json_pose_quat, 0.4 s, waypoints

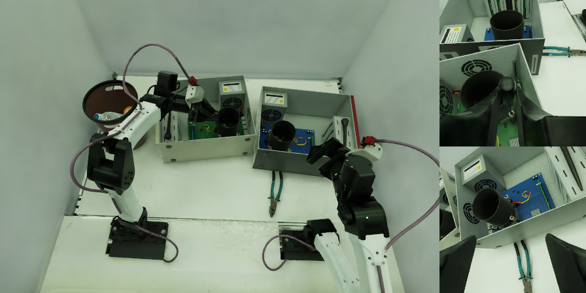R 209 -293 282, 92 -11 -38, -28 -86 -43, 88. L 363 56 246, -4 -99 -16, -100 5 -8, 17. Camera -170 11 990, 48 3 -88, 6 -100 0
{"right": {"position": [0.209, -0.293, 0.282], "rotation": [0.102, -0.795, 0.246, -0.545], "gripper": 0.088}, "left": {"position": [0.363, 0.056, 0.246], "rotation": [0.449, 0.504, -0.569, 0.469], "gripper": 0.017}}

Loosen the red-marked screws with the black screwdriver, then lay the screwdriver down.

{"right": {"rotation": [0.102, -0.794, 0.246, -0.546]}, "left": {"position": [0.365, 0.052, 0.225], "rotation": [0.457, 0.489, -0.573, 0.472], "gripper": 0.000}}
